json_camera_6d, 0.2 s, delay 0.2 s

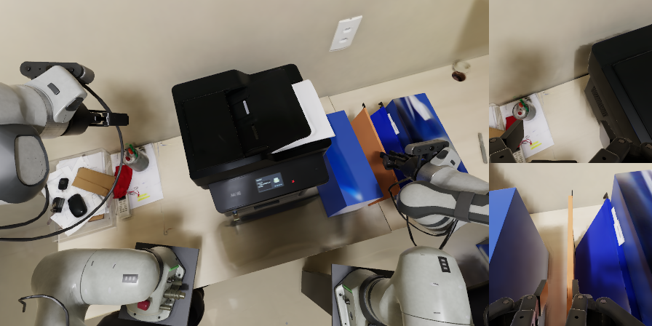R 522 -31 916, -18 -38 91, 98 -16 12, 32. L -332 -109 624, 12 -14 98, 99 8 -11, 88. Camera 1114, -5 -35 -93
{"right": {"position": [0.522, -0.031, 0.916], "rotation": [-0.094, -0.913, -0.396, 0.980, -0.155, 0.125], "gripper": 0.032}, "left": {"position": [-0.332, -0.109, 0.624], "rotation": [0.058, -0.987, -0.147, 0.991, 0.075, -0.115], "gripper": 0.088}}

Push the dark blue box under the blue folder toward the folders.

{"right": {"position": [0.536, -0.060, 0.849], "rotation": [0.009, -0.948, -0.317, 0.983, -0.049, 0.175], "gripper": 0.032}, "left": {"position": [-0.332, -0.109, 0.624], "rotation": [0.058, -0.987, -0.147, 0.991, 0.075, -0.115], "gripper": 0.088}}
